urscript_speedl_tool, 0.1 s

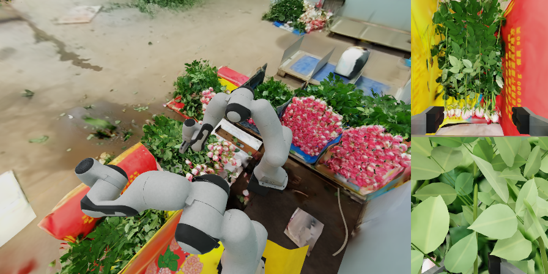R -138 1144 808, -13 99 7, 43 0 90, 26. L -436 871 330, 0 100 0, -75 0 66, 77. Camera 1251, 0 79 61, 100 0 0

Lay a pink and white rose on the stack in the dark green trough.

speedl(in_tool([0.000, 0.000, 0.000, -0.02, 0.00, 0.05]), a=5) # right
rq_move(240) # right
speedl(in_tool([0.000, 0.000, 0.000, 0.00, 0.00, 0.00]), a=5) # left
rq_move(0) # left
